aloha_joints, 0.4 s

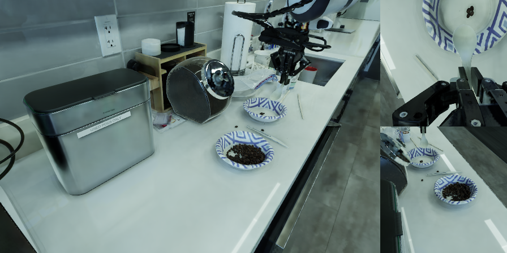R joints 4 9 -8 -122 -8 134 80, 574 -54 123, 3 -10 -99, 98 19 1, 9. Camera 81 566 406, 74 -38 -55, -45 -89 1
[0.073, 0.162, -0.136, -2.128, -0.135, 2.340, 1.393, 0.11]

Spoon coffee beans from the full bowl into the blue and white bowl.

[-0.064, 0.073, -0.144, -2.269, 0.289, 2.289, 1.141, 0.00]
